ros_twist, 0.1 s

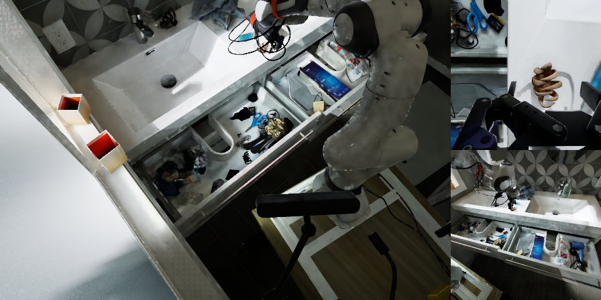R 632 -88 31, 14 10 -98, 96 21 16, 87. Camera -138 545 972, 39 -23 -89, -50 -87 1

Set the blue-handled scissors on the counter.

twist: {linear: {x: -0.148, y: 0.021, z: -0.026}, angular: {x: -0.10, y: -0.04, z: -0.04}}
gripper: {position: 0.088}
